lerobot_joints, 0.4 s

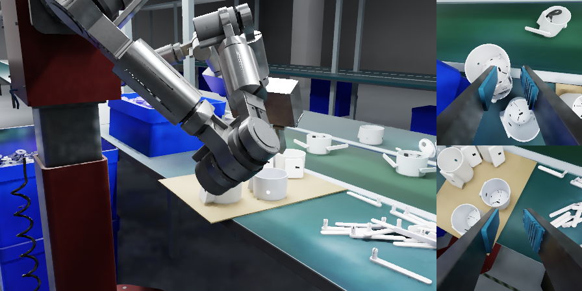R joints 134 -68 47 122 38 -105 -143, 379 -259 164, 44 24 -87, 42 -91 -4, 32. L joints -127 -112 121 -68 26 85 -42, 616 208 157, 59 15 -79, 15 -99 -7, 31. Camera -183 -924 389, 51 82 -25, 85 -53 0
{"right_j1.pos": 133.5, "right_j2.pos": -68.3, "right_j3.pos": 46.5, "right_j4.pos": 121.9, "right_j5.pos": 38.2, "right_j6.pos": -104.6, "right_j7.pos": -142.9, "right_grip.pos": 43, "left_j1.pos": -126.7, "left_j2.pos": -111.7, "left_j3.pos": 121.4, "left_j4.pos": -67.7, "left_j5.pos": 25.5, "left_j6.pos": 85.1, "left_j7.pos": -42.2, "left_grip.pos": 43}

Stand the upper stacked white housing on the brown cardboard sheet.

{"right_j1.pos": 133.5, "right_j2.pos": -68.3, "right_j3.pos": 46.5, "right_j4.pos": 121.9, "right_j5.pos": 38.2, "right_j6.pos": -104.6, "right_j7.pos": -142.9, "right_grip.pos": 43, "left_j1.pos": -126.9, "left_j2.pos": -110.8, "left_j3.pos": 120.9, "left_j4.pos": -65.5, "left_j5.pos": 24.9, "left_j6.pos": 82.0, "left_j7.pos": -42.2, "left_grip.pos": 43}
